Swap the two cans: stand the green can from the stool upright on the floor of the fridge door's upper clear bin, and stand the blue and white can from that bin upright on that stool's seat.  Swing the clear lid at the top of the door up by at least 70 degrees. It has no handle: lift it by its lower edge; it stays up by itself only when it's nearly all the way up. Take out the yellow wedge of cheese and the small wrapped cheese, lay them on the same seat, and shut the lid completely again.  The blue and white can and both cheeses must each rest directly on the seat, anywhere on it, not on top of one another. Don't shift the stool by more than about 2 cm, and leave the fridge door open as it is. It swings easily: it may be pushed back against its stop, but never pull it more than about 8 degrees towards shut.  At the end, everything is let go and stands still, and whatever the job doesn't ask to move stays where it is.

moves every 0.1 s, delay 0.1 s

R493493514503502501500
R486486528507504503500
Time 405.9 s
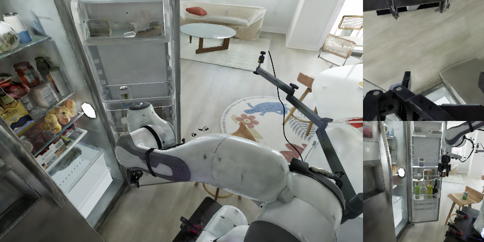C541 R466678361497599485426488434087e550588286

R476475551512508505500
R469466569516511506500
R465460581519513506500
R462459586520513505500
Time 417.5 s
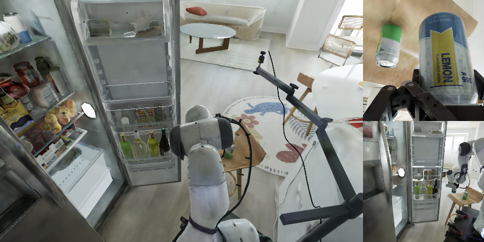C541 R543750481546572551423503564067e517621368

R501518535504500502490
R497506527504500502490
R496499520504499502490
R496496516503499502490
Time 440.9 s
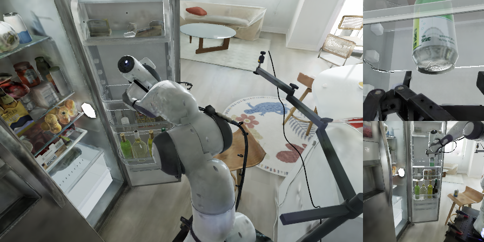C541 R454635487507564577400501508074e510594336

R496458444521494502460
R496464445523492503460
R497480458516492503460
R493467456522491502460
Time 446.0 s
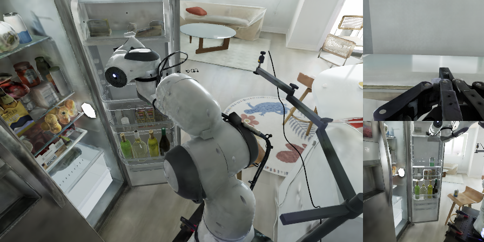C541 R447581474494509599400500494000e518586320

R498501501
R498501501
hold
hold
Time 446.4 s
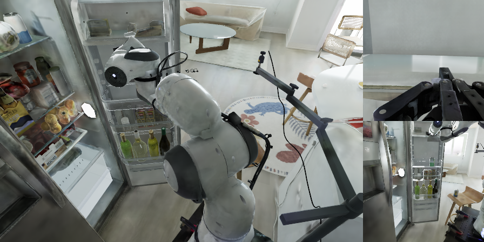C541 R446581475494509599400500494000e517587320

hold
hold
R501494500
R501488499
R502480497
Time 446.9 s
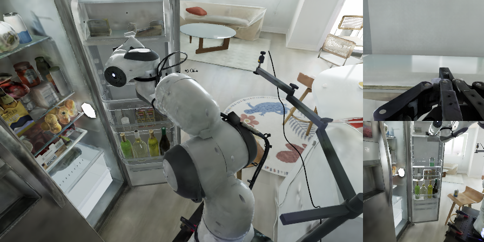C541 R446581475494509599400500494000e517587320

R502474495
R503470491
R504468487
R505462485
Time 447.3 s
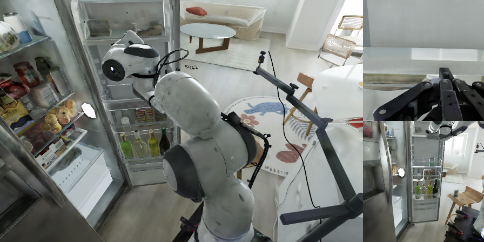C541 R445575474494510599400500494000e517587320

R507457483
R509454483
R510454485
R509456490
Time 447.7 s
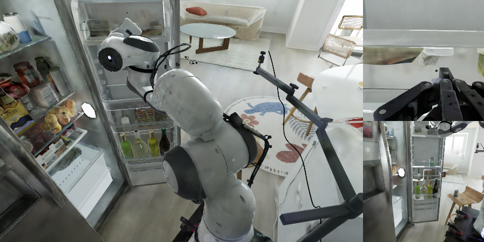C541 R445563471492509599400500492000e517586320

R508458495
R506460502
R504462509
R502467514
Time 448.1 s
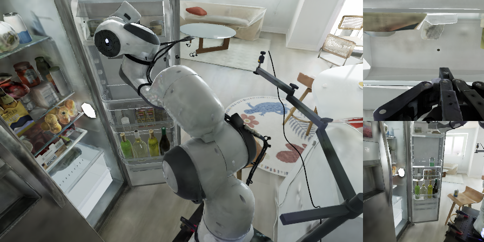C541 R446551471492508599400500492000e516587321

R501471518
R501476519
R502478518
R504484513
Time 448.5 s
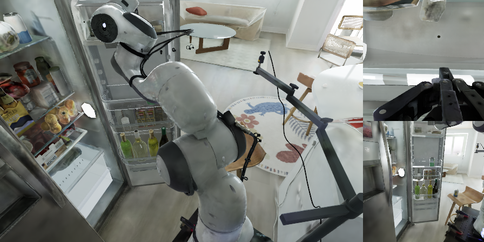C541 R444545475492508599400500492000e512589327

R506489509500503500500
R509498496499503500500
R512504486499503500500
R513505483499503500500
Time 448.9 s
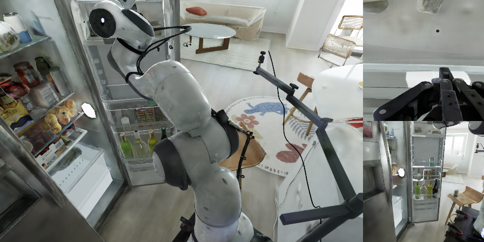C541 R443543477492508599400501492000e510591329

R514507478499503500500
R514509475498503501500
R515511473498503501500
R515511474498503501500
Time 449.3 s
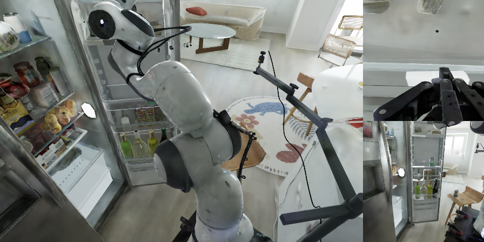C541 R443543474492508599400501492000e512590327

R515511476499503501500
R515511477499503501500
R514511477499503501500
R514511477499503500500
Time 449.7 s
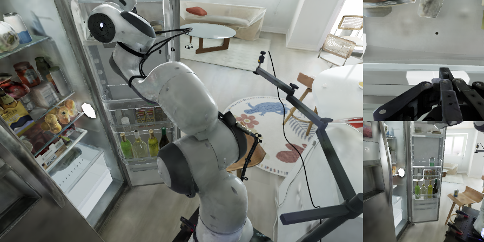C541 R444545471492508599400501492000e514588324

R513510479499503500500
R512508482499503501500
R512507484499503501500
R511506486499503501500
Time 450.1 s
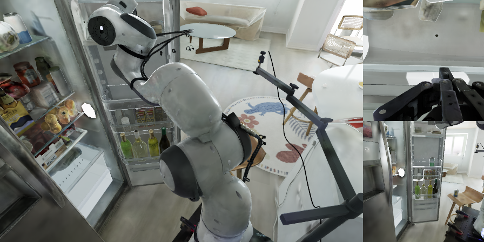C541 R445546469492508599400501492000e515587321

R511505487499503500500
R511505487499503500500
R510505488
R508506491
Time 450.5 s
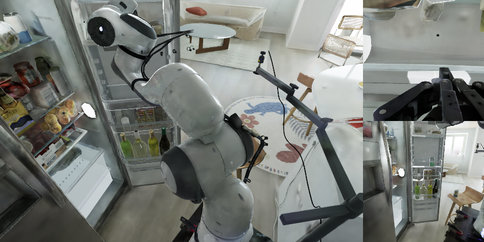C541 R446545467493508599400500493000e516587319

R505507496
R503506500
R501505503
R500502504
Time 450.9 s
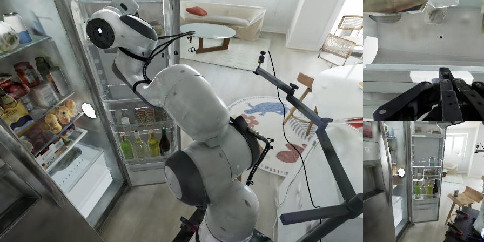C541 R447547465494509599400500494000e518586317

R499499504
R499497503
R498497503
R498497502
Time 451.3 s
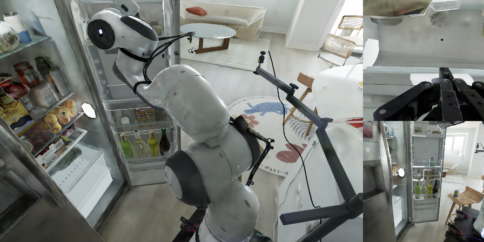C541 R448548465495509599400500495000e518586317

R498497502
R498497502
R498497502
R498497502
R498497502
R498498502
R498499502
R498499502
hold
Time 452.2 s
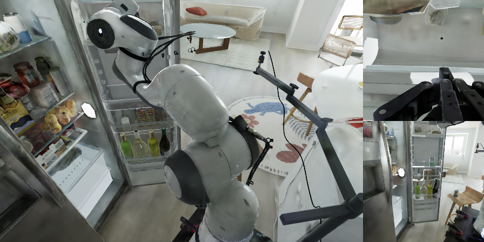C541 R447547466495509599400500495000e518586317

hold
hold
hold
hold
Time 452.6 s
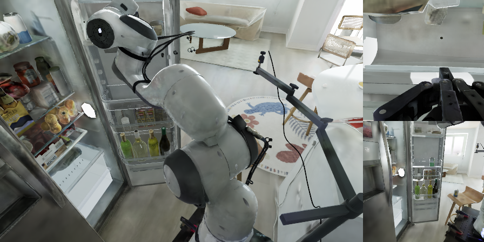C541 R447547466495509599400500495000e518586318

R502503498499496492540
R504506498498493484540
R508510496496489473540
R512515495494486464540
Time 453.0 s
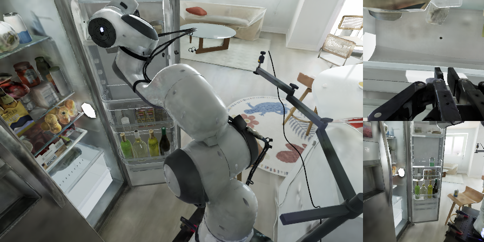C541 R447547466492510599401513490022e518586318

R514518492492484459540
R516520489492483456540
R516521487492482455540
R517524486491482454537
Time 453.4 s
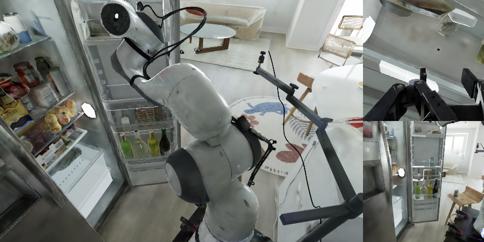C541 R450549467484522596417549475060e519586317

R517526485490482453527
R515527484490482453518
R513524484490482454509
R512522485490483454500
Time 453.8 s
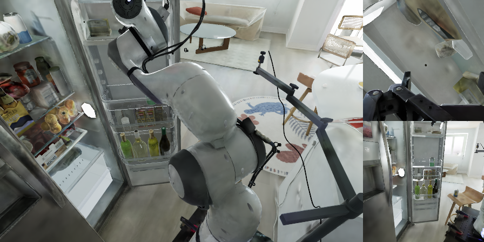C541 R455555465483538591453578459088e520585316

R511522491490483455500
R509523497490483456500
R503528516492487468500
R496533533494491479500
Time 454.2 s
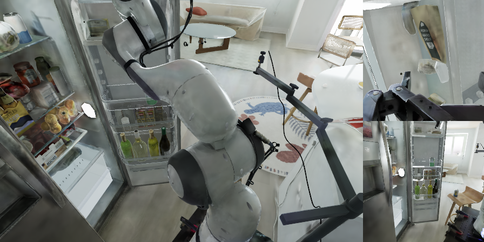C541 R460560463490551585496585448088e519586318

R492531536495495489500
R492527533496497494500
R493515520497498498500
R496504510
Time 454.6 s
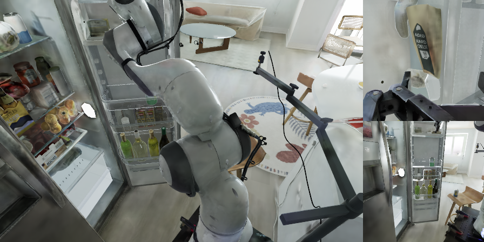C541 R459570474493555583506583445088e514588325

R498498502
R499497499
R500499498
R500501498
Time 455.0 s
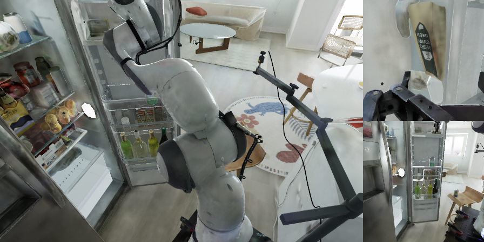C541 R458569474492555583506584446088e513589327

R500502498
R499502498
R499502498
R498502498
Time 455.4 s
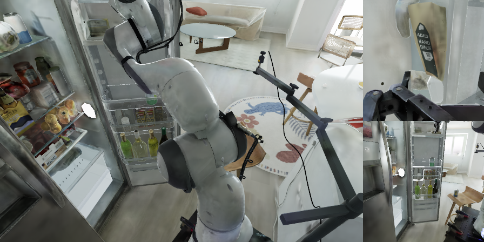C541 R458569475491555583506583445088e513589327

R499502498
R499501498
hold
hold
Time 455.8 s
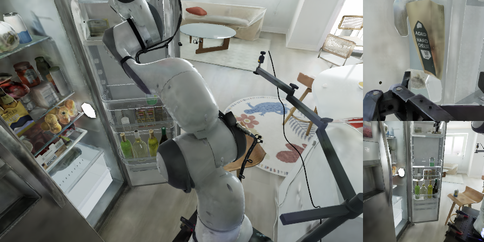C541 R458569474491556582506583444088e513589327

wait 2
R502504509
R504509519
R505513528
R505515534
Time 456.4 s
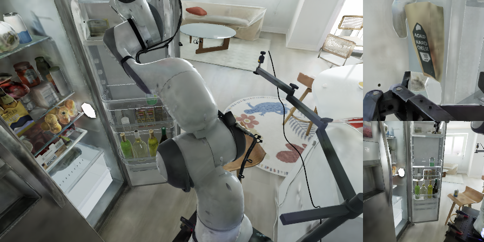C541 R459571476491557582506582443088e512590329

R504512533
R502509531
R500505526503499501500
R498503522504498501500
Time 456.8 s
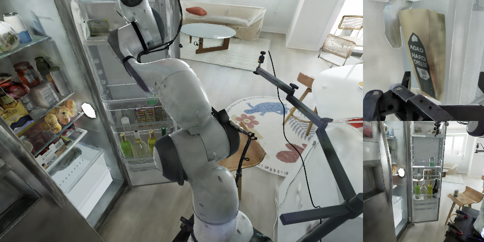C541 R460577483492559581506581442088e510593333

R498502520504498501500
R499502519504499501500
R500501516503499501500
R500501515503499501500
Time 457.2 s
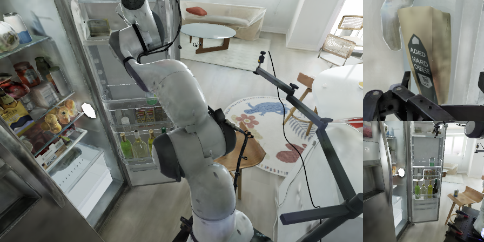C541 R460579487492558581507581442088e509594336

R500502513503499501500
R500502513503499502500
R501503512503499502500
R501504512503499502500
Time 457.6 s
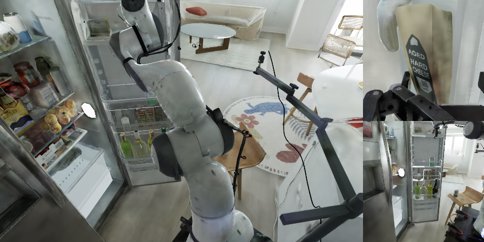C541 R459581488492559581507581442088e508595337

R502505511503499501500
R502503510503499501500
R502502508503499501500
R502501507503499501500
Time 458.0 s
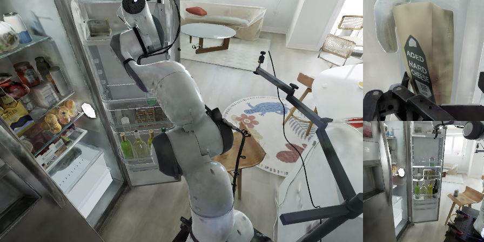C541 R459582490492558581507581442088e508595338

R503500506503499501500
R503500506503499501500
R503500506503499501500
R503501504
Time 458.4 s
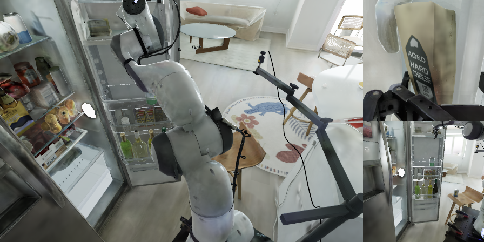C541 R459581491491557582507582444088e508596338

R502502502
hold
R499501497
R498500496
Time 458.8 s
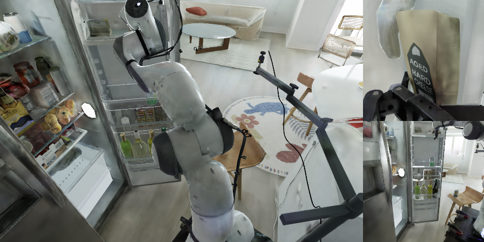C541 R460582492491555583507583445088e509596339

R499499496
R501499496
R502499497
R502500498
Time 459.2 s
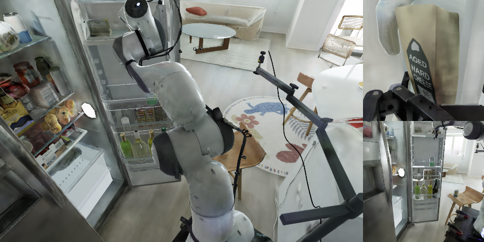C541 R459582492490556583507583445088e509595338

hold
hold
hold
hold
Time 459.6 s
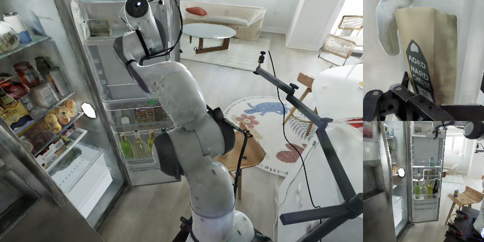C541 R459582491490556582507583445088e509595338

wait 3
R501502498
R501504496
R502504494
R502503492
R502503490
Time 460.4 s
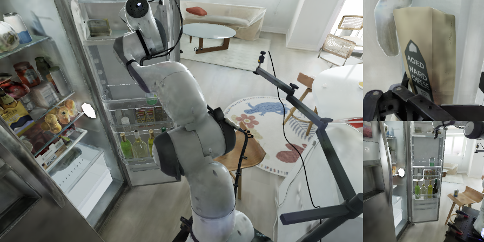C541 R460582490490556582507583445088e510594337

R501504489
R501504489
R500504489
R500504489
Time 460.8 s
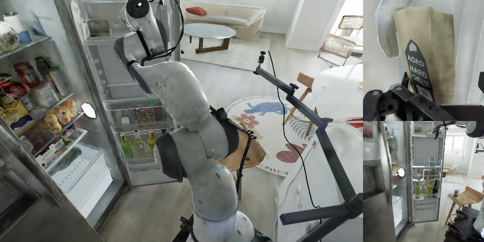C541 R460582488490556582508583445088e511593334

R500504489
R500505489
R500505489
R500505489500502502500
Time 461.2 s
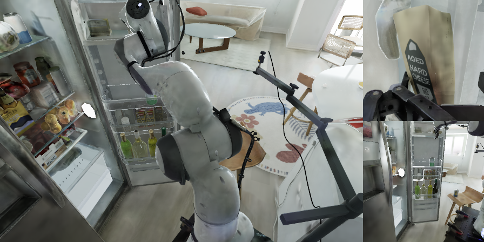C541 R461582486490556582509583445088e512591332

R500505489499502502500
R500505489499502502500
R500505489
R500505491
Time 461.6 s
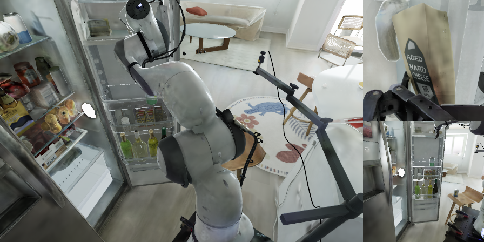C541 R461581483490556582509583445088e513590330

R499505493
R499501497
R498496501500503501500
R498492503500503501500
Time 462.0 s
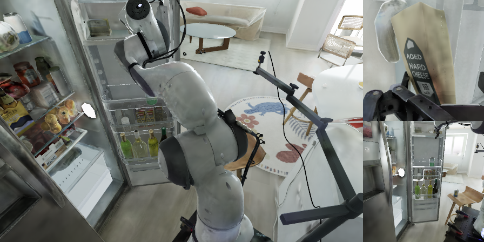C541 R461581482489556582508583445088e514590328

R498488505500503501500
R498488505500503501500
R498491505500503501500
R497495506499503501500
R497497506499503501500
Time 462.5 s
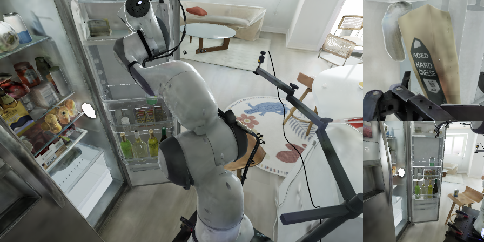C541 R461579482489555583508583445088e514590329

R497498506499503501500
R497498506
R497496506
R497495505
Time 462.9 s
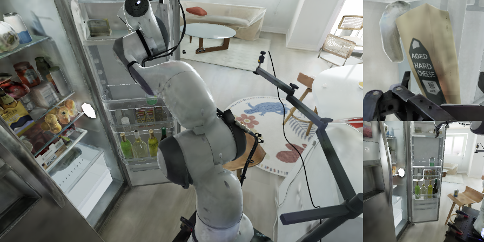C541 R461580483491557582507582444088e513590330

R499494503
R500495501
R501497499
R502499499
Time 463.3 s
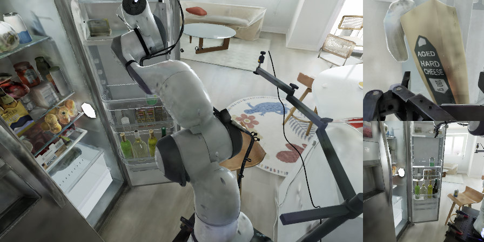C541 R460578484491556582506583444088e512591331

R501501499
R501502499
R501502498
R500502498
R500502498
R500502498
R500502498
R501502498
R501502498
R501501498
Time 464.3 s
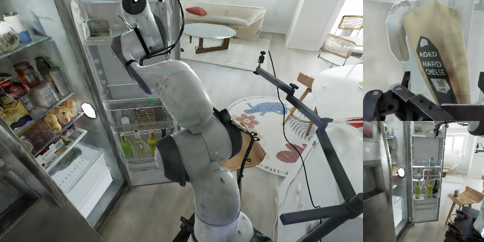C541 R460578484491556582506583444088e512591331

hold
hold
hold
R501493497
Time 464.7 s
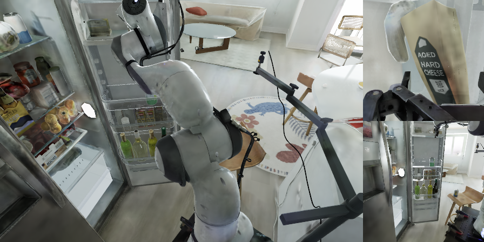C541 R460578484491556582506583444088e512591331

R500486496501499500500
R501483491505499500500
R501481486508500501500
R503484485512500501500
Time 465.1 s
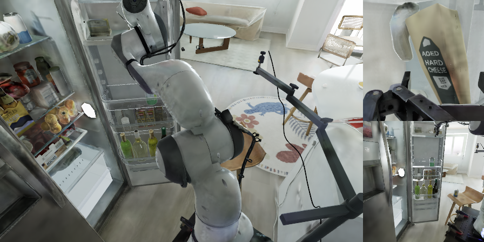C541 R461575482491554584505584446088e513590329

R506488485515500501500
R509495488515500501500
R511500489515499502500
R512502490516499502500
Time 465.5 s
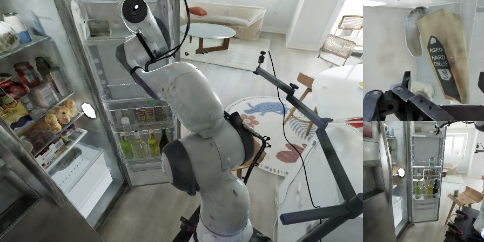C541 R463571479491542590504591458088e518587323

R511502490516499502500
R510502490515499502500
R508501490514498502500
R506500492511498502500
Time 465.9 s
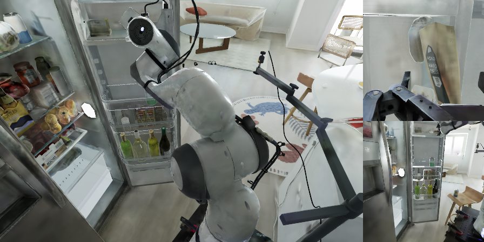C541 R466572477491529595503596471088e522585317

R504501497508498501500
R501501502506498500500
R499501506505498500500
R498500507504499500474
